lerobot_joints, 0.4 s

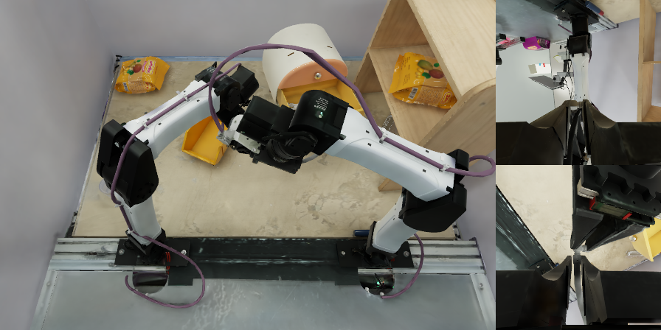R joints 70 95 110 -88 17 -6, 156 -43 274, 36 17 -92, 90 -32 30, 12. L joints -38 103 93 -74 52 -93, 178 -33 245, -44 -65 -62, 80 -60 5, 18. Camera -168 31 879, 46 1 -89, 1 -100 -1
{"right_j1.pos": 69.5, "right_j2.pos": 94.5, "right_j3.pos": 109.8, "right_j4.pos": -87.6, "right_j5.pos": 16.7, "right_j6.pos": -6.2, "right_grip.pos": 14, "left_j1.pos": -37.9, "left_j2.pos": 102.9, "left_j3.pos": 92.8, "left_j4.pos": -74.3, "left_j5.pos": 51.6, "left_j6.pos": -92.7, "left_grip.pos": 21}

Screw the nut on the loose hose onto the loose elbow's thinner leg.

{"right_j1.pos": 63.8, "right_j2.pos": 95.2, "right_j3.pos": 111.6, "right_j4.pos": -88.1, "right_j5.pos": 9.2, "right_j6.pos": 2.3, "right_grip.pos": 0, "left_j1.pos": -37.9, "left_j2.pos": 102.9, "left_j3.pos": 92.3, "left_j4.pos": -74.3, "left_j5.pos": 51.0, "left_j6.pos": -92.6, "left_grip.pos": 0}
